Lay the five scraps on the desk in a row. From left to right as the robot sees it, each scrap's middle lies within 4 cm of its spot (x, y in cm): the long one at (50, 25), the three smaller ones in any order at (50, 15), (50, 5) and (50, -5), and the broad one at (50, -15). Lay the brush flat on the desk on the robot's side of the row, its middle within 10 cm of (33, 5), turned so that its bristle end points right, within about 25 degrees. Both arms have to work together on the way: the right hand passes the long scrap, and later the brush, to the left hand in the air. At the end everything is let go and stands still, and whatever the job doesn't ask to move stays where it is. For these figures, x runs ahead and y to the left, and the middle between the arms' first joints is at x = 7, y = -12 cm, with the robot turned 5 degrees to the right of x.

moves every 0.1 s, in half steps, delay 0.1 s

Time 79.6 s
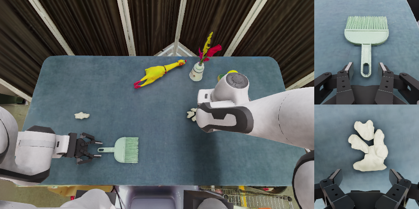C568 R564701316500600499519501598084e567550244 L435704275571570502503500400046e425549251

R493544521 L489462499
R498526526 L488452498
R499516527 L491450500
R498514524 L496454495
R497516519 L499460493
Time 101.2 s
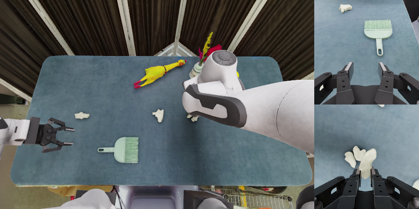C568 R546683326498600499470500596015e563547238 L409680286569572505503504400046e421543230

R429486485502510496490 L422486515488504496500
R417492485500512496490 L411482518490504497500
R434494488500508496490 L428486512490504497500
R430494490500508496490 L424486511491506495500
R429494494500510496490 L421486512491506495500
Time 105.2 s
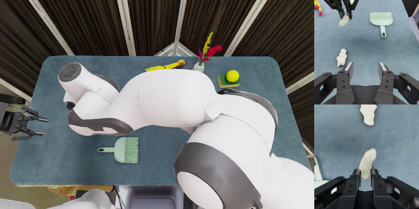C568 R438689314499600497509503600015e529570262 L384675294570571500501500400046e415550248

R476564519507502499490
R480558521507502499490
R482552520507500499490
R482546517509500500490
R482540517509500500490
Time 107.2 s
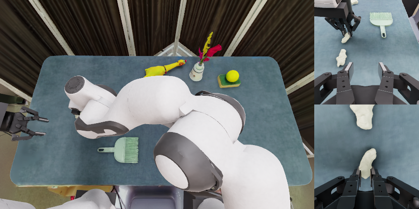C568 R434706316499600499511501599015e523582267 L384675294570571500501500400046e415550247

hold
hold
R502498496
hold
hold
hold
R502500496
hold
R502500496
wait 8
R500496500500500500526
R500494500500500500526
R500490500500500500526
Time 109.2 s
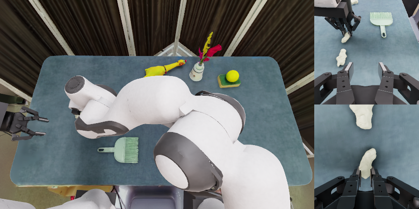C568 R434706316500600499511501599019e523581267 L384675294570572500501500400046e415550248

R502488501500500500517
R504448502500500500508
R506408501
R534378500499504497529
R564362498497508496529
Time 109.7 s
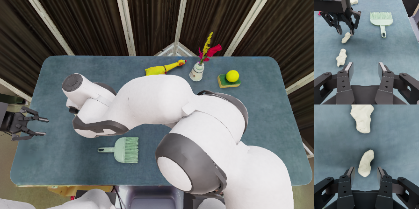C568 R433700317498600501511500599042e524579266 L384675294570572500501500400046e415550248

R594398494497512496526
R614438490497516496517
R623474486496518495509
R593494484495514497500
R583502485497514501500
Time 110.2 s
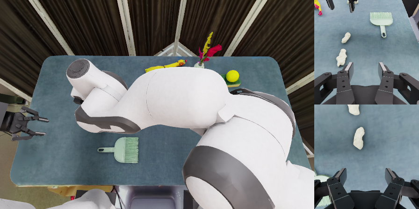C568 R448685318500600501520499598070e534566260 L384675294570572500501500400046e415550248

R579504488499518502500
R590504489499520502500
R572500493499518502500
R577498496499518502500
R582498496501522503500
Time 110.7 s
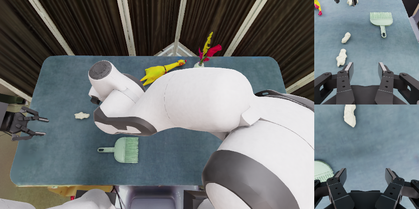C568 R461687318501600500528500596070e539561257 L384675294570572500501500400046e415550248

R592500497501524503500
R573498498501518503500
R578498498502520501500
R580498499502520501500
R590500498502524501500
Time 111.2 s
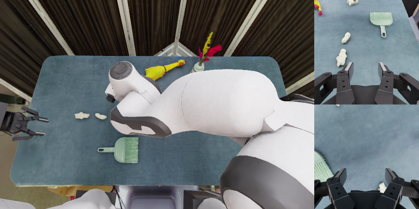C568 R476688318500600499540501592070e545557253 L384675294570572500501500400046e415550248

R571498499502518501500
R575498499501520503500
R580498499503520504500
R590500501503522504500
R572498500502518501500
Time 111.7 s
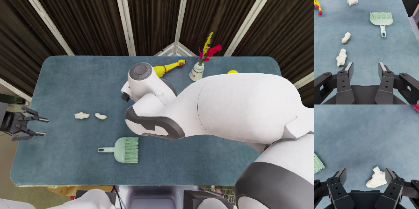C568 R491690318500600499551501586070e549554250 L384675294570572500501500400046e415550248

R576498502502518501500
R578498503502518501500
R588500501503522504500
R570498501503516504500
R574498501504516502500
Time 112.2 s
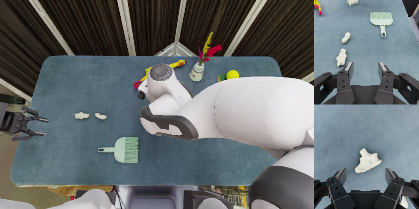C568 R506692318501600499561500579070e553551247 L384675294570572500501500400046e415550248

R578498503502518501500
R588500504502520501500
R570498505501516503500
R572500505503514504500
R577500505503514504500
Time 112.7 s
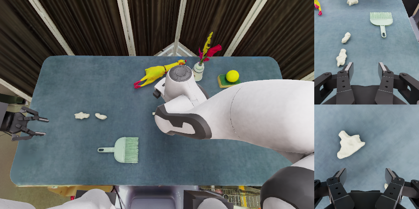C568 R520693319501600499570500571070e556550244 L384675294570572500501500400046e415550248

R582500503504516502500
R571498504504512502500
R562498503502508501500
R553498503501506503500
R546496504
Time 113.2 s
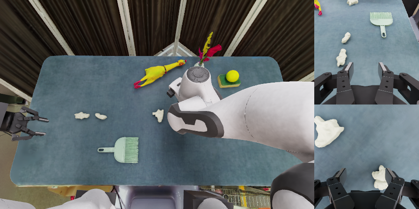C568 R533695319501600499576500565070e559549243 L384675294570572500501500400046e415550248

R542496506
R536496505
R529496504504502502500
R525496504
R523496503
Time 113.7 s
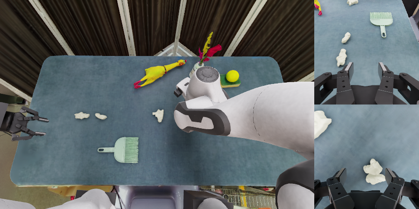C568 R540695319501600499577500563070e561549243 L384675294570572500501500400046e415550248

R525494504
R527494505
R522494505
R515494506
R509494505
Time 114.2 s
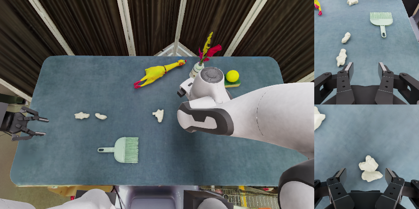C568 R543696319501600499578500563070e561549243 L384675294570572500501500400046e415550248

R504494505
R504494505
R504494505
R505494503
R504496502
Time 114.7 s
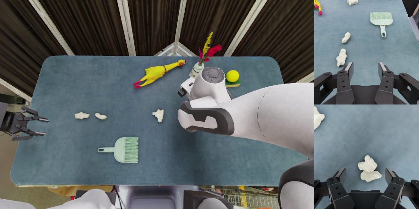C568 R544695320500600500578500563070e561549243 L384675294570572500501500400046e415550248

hold
hold
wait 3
R499518502
R499534502
R498546504
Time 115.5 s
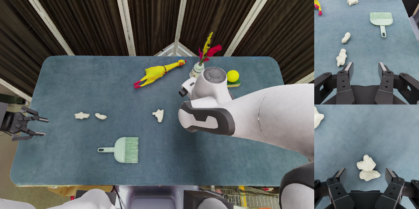C568 R545695320500600501578500563070e562549243 L384675294570572500501500400046e415550248

R495552504
R494552506
R494546508
R493540510
R493536512
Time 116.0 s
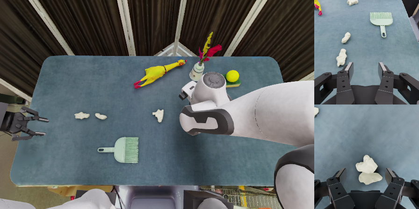C568 R545701319499600501577500564070e562551247 L384675294570572500501500400046e415550248

R492534514
R492534514
R493530517
R493526517
R493520517
